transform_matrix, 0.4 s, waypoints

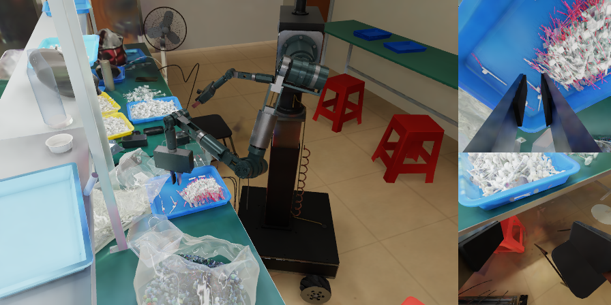R 596 -418 52, 74 -1 -68, -1 -100 0, 80. L 495 382 84, -1 -2 -100, -99 14 1, 16. Base. Camera 132 1404 954, 11 -82 -56, -99 -14 0
right matrix: 0.677 -0.012 0.735 0.596 -0.008 -1.000 -0.010 -0.418 0.736 0.001 -0.677 0.052; gripper: 0.080
left matrix: -0.138 -0.990 -0.011 0.495 -0.990 0.138 -0.019 0.382 0.021 0.008 -1.000 0.084; gripper: 0.016
base: 0.000 0.000 0.000

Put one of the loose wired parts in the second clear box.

left matrix: -0.264 -0.964 0.003 0.495 -0.964 0.264 -0.004 0.459 0.003 -0.004 -1.000 0.055; gripper: 0.017
